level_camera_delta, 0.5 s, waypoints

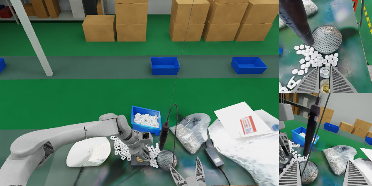R 215 809 329, -3 39 92, 95 -28 15, 119. L 50 928 420, 42 91 0, 0 0 -100, 24. Camera 984, 1 72 70, 100 -1 0

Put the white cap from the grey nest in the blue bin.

L500508498500500500502
